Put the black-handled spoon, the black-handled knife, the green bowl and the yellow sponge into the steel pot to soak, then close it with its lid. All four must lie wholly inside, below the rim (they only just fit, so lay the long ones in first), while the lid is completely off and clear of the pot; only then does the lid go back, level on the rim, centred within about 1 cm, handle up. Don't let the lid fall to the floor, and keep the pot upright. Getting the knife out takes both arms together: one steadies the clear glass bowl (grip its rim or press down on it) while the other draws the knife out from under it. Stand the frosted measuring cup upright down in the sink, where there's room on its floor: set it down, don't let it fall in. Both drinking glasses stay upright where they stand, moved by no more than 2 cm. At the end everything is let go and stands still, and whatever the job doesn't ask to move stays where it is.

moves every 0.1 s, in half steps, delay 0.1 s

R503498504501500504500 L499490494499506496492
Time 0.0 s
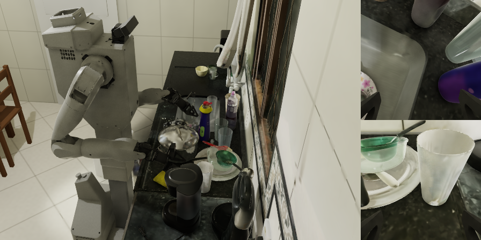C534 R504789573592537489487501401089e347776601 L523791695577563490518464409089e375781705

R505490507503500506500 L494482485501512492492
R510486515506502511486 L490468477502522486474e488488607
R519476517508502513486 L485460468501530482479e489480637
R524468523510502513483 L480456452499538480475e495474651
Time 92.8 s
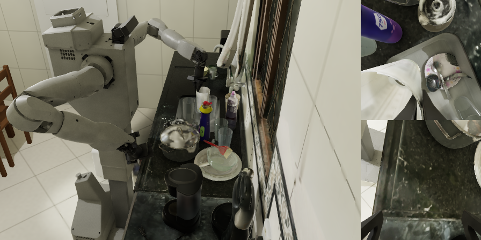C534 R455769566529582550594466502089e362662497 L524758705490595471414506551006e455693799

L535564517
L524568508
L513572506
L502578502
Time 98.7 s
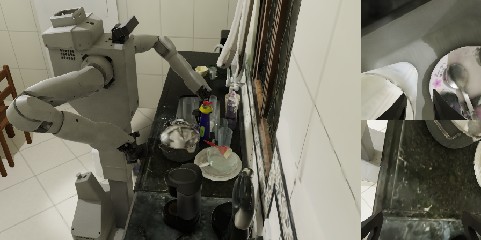C534 R455769566529582550594466502089e362662497 L531819708488595471415505552029e465716787

L495412523
L485402533
L478398542
L474396542
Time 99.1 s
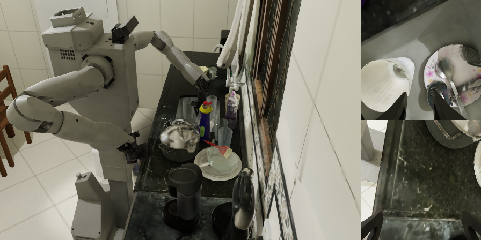C534 R455769566529582550594466502089e362662497 L528803712488595471415505553029e459708793

L476398542
L483418535
L488436526
L494466513
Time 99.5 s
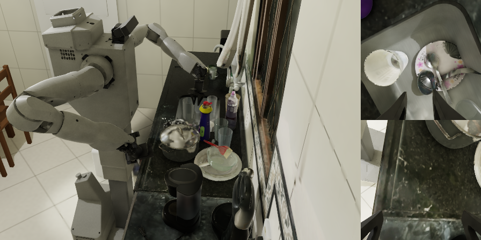C534 R455769566529582550594466502089e362662497 L523786719489595471415506552029e450700800

L498486502
L502496498
L501496496
L502496498
L502496498
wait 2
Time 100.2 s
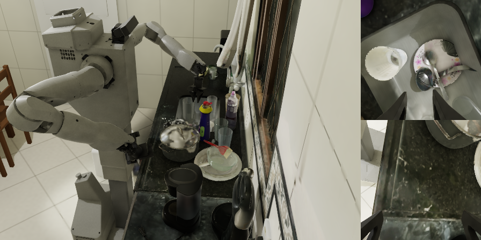C534 R455769566529582550594466502089e362662497 L523783721489595471414506551029e448698801

hold
hold
hold
hold
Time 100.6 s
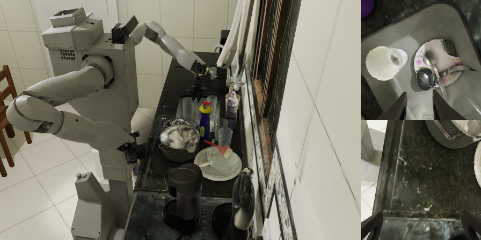C534 R455769566529582550594466502089e362662497 L523783721489595471414506551029e448698801

hold
hold
hold
hold
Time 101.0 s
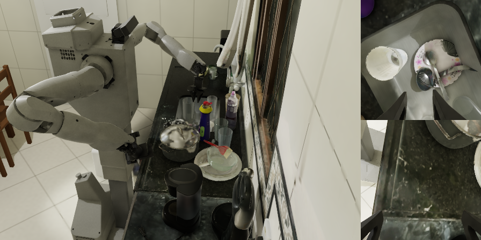C534 R455769566529582550594466502089e362662497 L523783721489595471414506551029e448698801

hold
hold
hold
hold
